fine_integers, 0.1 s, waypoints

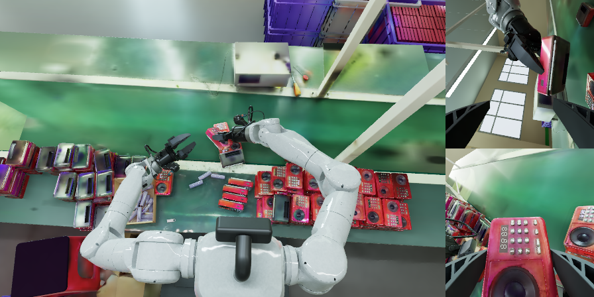R 501 78 186, 17 78 -60, 49 -59 -64, 72. L 459 197 235, 62 -78 12, -2 -17 -99, 89. Camera -10 50 1315, 38 1 -93, 6 -100 1
50085,7848,18635,-22012,-4850,-4656,7194,45909,19735,23501,-7155,17043,-20100,8916

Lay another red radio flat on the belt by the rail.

49619,9761,21721,-20758,-2502,-3031,3180,47822,18202,24807,-7567,15885,-20925,8966
